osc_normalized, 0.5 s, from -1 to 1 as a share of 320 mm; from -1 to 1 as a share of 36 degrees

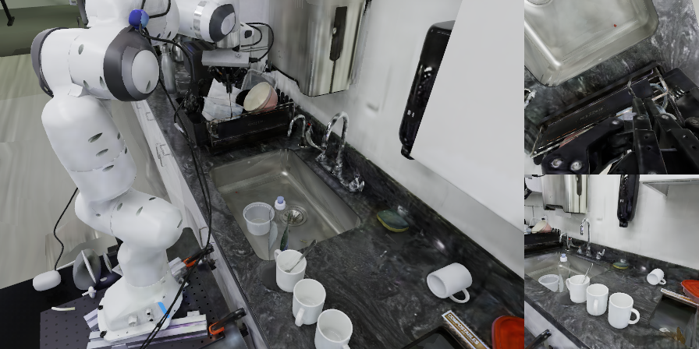R 403 394 493, 10 21 -97, -87 50 2, 1. Camera 17 -608 949, 36 71 -61, 89 -45 1

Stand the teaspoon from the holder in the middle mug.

[0.194, -0.602, -0.002, -0.036, 0.003, -0.226, 1.00]
